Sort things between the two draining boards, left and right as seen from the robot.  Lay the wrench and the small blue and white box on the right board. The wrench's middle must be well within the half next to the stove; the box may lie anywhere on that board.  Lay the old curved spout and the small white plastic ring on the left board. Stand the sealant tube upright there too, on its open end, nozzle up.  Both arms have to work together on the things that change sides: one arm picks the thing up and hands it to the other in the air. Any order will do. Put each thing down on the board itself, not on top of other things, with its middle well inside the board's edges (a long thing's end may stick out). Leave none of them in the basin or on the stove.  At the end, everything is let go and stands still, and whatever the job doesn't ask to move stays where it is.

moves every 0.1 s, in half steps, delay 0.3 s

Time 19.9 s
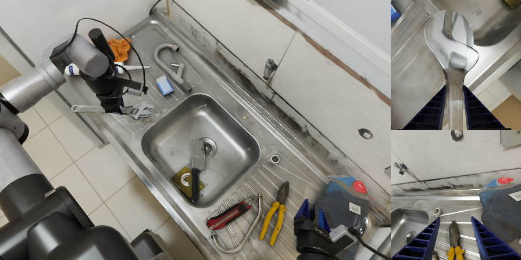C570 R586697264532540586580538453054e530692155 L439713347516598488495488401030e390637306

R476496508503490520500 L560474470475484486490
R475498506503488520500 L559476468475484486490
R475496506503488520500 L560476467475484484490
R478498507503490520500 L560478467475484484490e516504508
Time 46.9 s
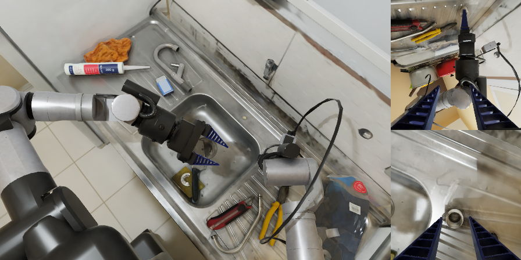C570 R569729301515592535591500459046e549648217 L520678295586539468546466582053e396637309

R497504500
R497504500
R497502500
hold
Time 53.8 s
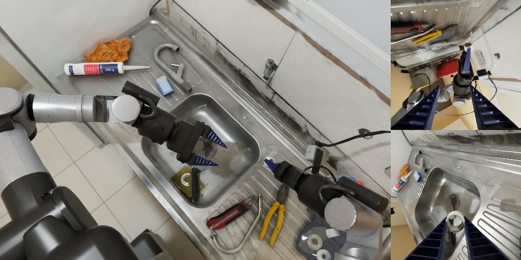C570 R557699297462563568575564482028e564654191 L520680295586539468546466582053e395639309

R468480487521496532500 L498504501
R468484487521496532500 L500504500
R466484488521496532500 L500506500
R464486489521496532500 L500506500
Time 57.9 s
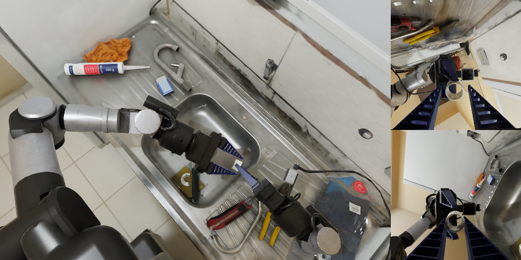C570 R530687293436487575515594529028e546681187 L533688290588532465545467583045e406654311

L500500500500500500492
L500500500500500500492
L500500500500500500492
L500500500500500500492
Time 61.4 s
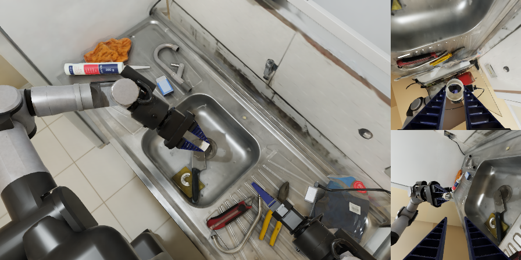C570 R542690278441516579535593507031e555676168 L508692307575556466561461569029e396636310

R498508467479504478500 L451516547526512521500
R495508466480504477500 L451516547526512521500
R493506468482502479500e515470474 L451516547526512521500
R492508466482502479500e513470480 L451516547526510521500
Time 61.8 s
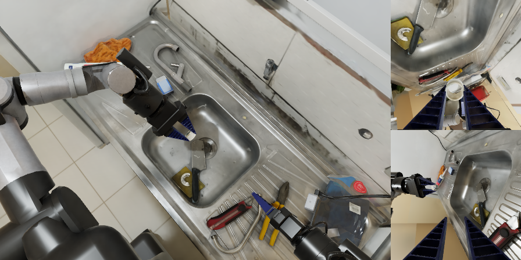C570 R543693271448538576549587491031e560669159 L497696317562573472573459555029e397626310

R495506466482504479500 L452516549526510521500
R493508468479502478500 L452516546524512522500e504496502
R492510469479502478500 L452516546524512522500
R492510469482502479500 L455518547524510519500
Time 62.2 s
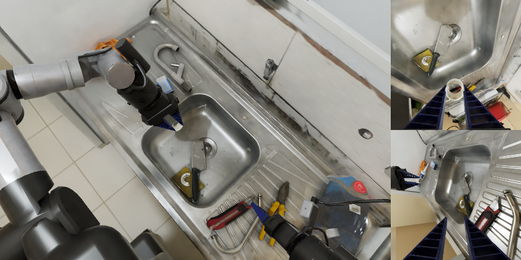C570 R542695264458557571561575476031e563662153 L487700327548586483583462541029e398621311

R490510467482502479500 L454520545524510522500
R490510467479504478500 L451522542524512522500
R490510467479502478500 L457522540524512519500
R492510469479502478500 L454524542523512520500
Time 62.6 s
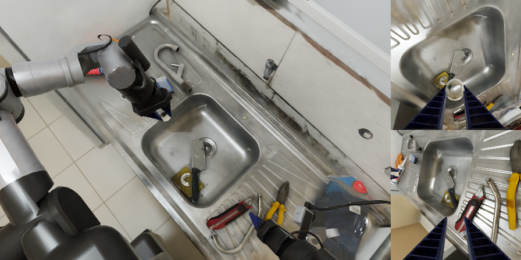C570 R542698257470573562571560463031e566654152 L476704337532595497592470527029e399620311

R492512469479504478500 L456524541523512520500
R488512471482502479500 L457530540524512522500
R488512471480500480500 L458532537524512522500
R488514471480502480500 L462536533522510519500
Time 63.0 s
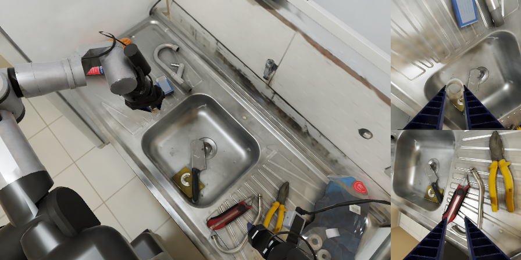C570 R541701250486586549577541451031e569649156 L466709347517598513597481514029e399621311

R490514473479502478500 L461540532519510518500
R488516474480502480500 L471548522511508512500
R490516480485502484500 L481548512505502506500
R492514483488500487500 L484540509502500503500
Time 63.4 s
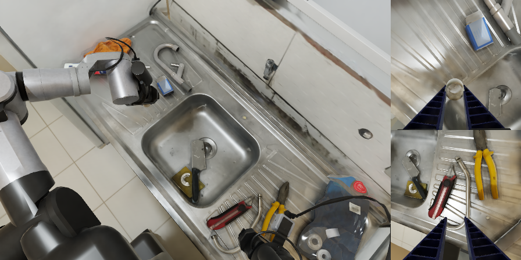C570 R539704243501594535580521443031e570648165 L457715356504595530600495504029e399624312

R494514489491500492500e504472525 L492532506
R495514494495500496500e507466512 L497528502
R501512492 L499524498
R499510496498500497500 L497518500
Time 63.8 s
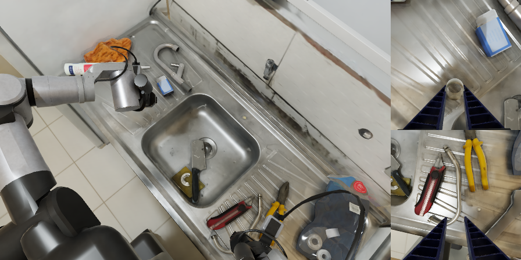C570 R538707239512596525580506440031e570647175 L454724359500594534600499501029e400630312

R500506497 L498514501e499522498
R498506497e503476508 L500514500e499520498
R499506498497500500500e504470509 L500512500
R502506496 L498510501
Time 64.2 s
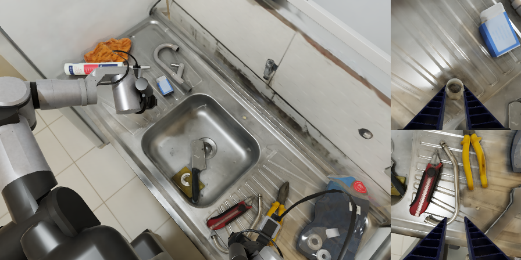C570 R538710237514596523580503440031e571644176 L453728359500594534600499501029e400633312

R499506498498500497500 L501510502
R497504500 L500508500
L500504500500500500521
Re503480500 L501502502500500500521
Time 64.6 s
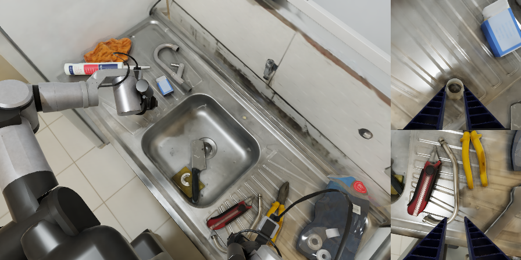C570 R538711237515597521580501439031e571641177 L453731359500594534600500501029e400636312

Re503480500 L500502500500500500512
hold
hold
hold
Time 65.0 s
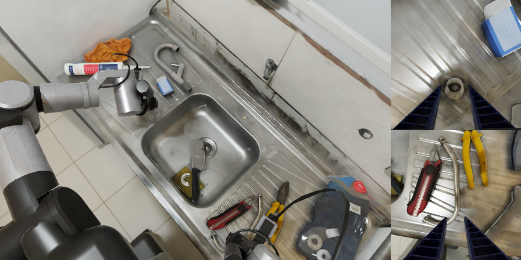C570 R537711237516597521580500440031e571640178 L453732359500594534600499501047e400636312

hold
hold
hold
hold
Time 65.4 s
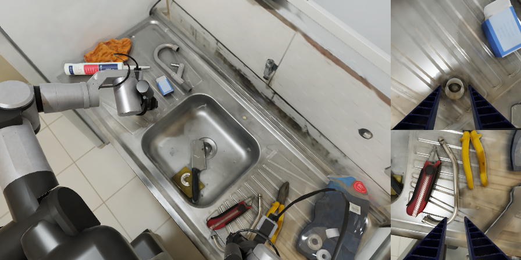C570 R537711237516597521580500440031e571639179 L453732359500594534600500501048e400636312

hold
R505530504500504500500 L500478500
R510556507500506500500 L500460500
R505554504498506501500 L502462503
R504544505 L503470500
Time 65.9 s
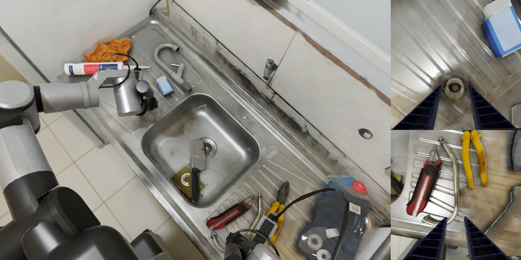C570 R538712237516596521579500439031e571639179 L453731359500594534600500501048e400636312

R505540506 L502470499
R506536505 L503470500
R505530506 L503476500
R502524506 L503482500
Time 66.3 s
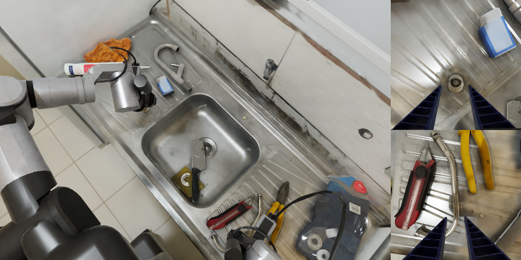C570 R539722239516596521577500437031e570645178 L453724359500594534600500502048e399631312

R501518504 L503486500
R502516503 L502488499
R501514502 L502488499
R501512502 L502490499
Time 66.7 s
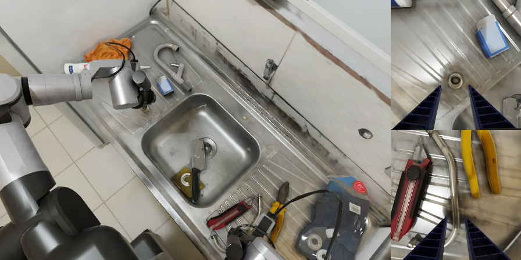C570 R540728240516597520577500437031e570648179 L453720359500594534600500502048e399627312

R501512504 L502490499
R501512504 L502490499
R500510503 L501492502
R500506500 L503496500
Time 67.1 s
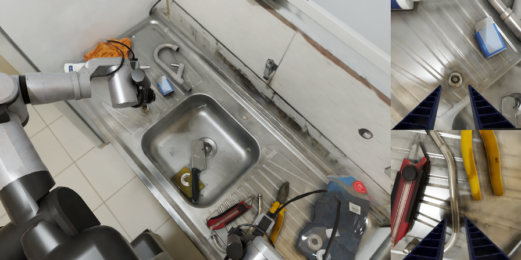C570 R541730240516597520577500437031e569649179 L453718359500594534600500501048e399626311

R500502500
hold
hold
Le492528496
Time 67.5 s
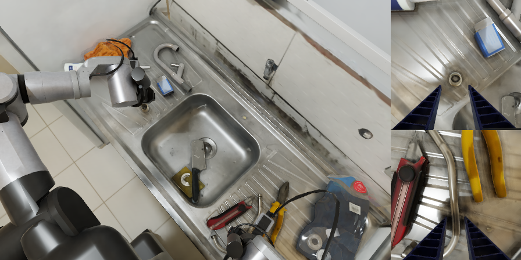C570 R541732240516597520577500437031e569650179 L453717359500594534600500501048e399626311

Le485558494
Le484568489
L496500501e488572487
L485508496e490582483
L478512494498496504500e494592479
L480506497e499594476
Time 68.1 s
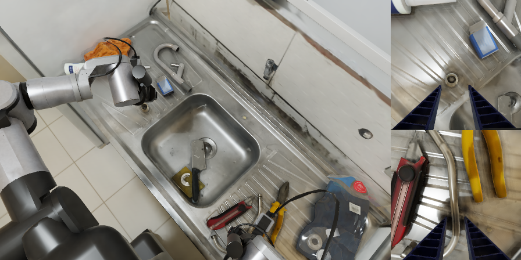C570 R541732240516597520577500437031e569650179 L456715360502594535600498500048e397635310

L483504498e503584478
L484502499
L484502499
L487502500
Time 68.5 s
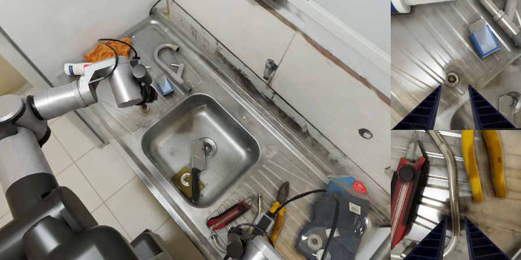C570 R541732240516597520577500437031e569650179 L455716359501594535600499500048e397646308

L492502499
L496502498
hold
hold
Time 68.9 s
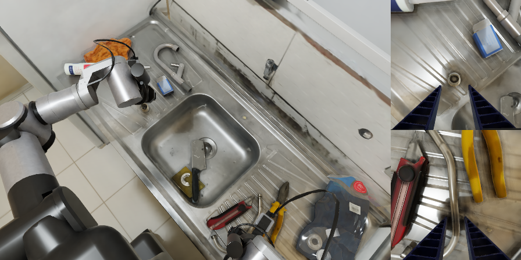C570 R541732240516597520577500437031e569650179 L454716359500594534600499501048e397651307

hold
hold
hold
hold
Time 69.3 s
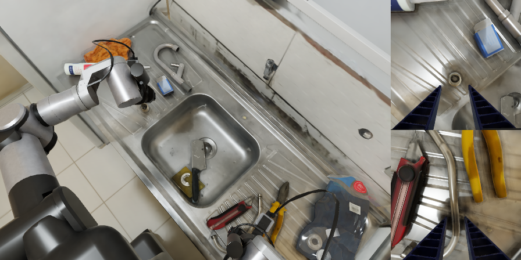C570 R541732240516597520577500437031e569650179 L453717359500594534600500502048e397652307

R500500500500500500469 L505486496
R500500500500500500469 L508474491
R500500500500500500484 L524466482498502494500
R500500500500500500487 L534468469497502490500e494472505
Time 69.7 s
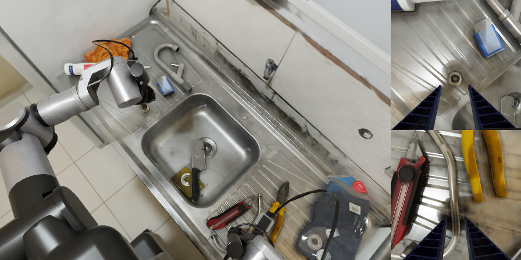C570 R541732240516597520578500437023e569650179 L453716359500594534600500502048e397652307

R500484500500500500487 L539470465497504482495e480474497
R500466500500500500487 L540476463495506476495
R502444506502500503490 L538480461493504470492
R502434509504500505490 L540482460493506468494
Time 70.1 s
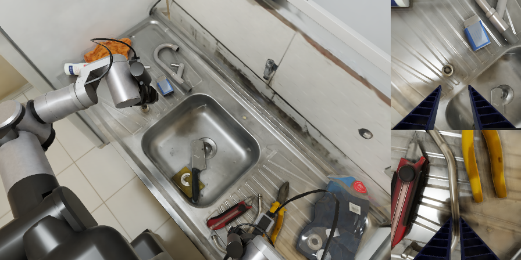C570 R540731240516597520578500437013e569649179 L459710354505594532600494501047e396650307

R503438518511498514490 L540484460494506469500
R501446522519498526490 L543484460493506470500
R505454524522502529490 L544484459492506469500
R501458524520500530490 L543484460493504468500
